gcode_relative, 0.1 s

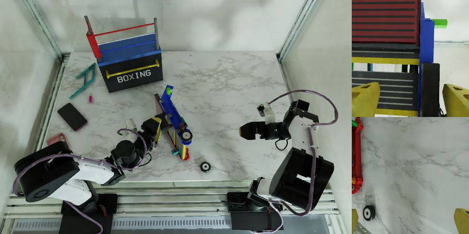R 241 -300 119, 35 57 -74, 29 -82 -49, 92. L 248 49 162, 83 -56 -5, 3 -4 100, 60. Camera -170 -5 946, 50 -1 -87, -1 -100 1

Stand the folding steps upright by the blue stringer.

T2 G91 G1 X2.3 Y-1.3 Z0.4 A0.0 B0.0 C0.2 S61.6
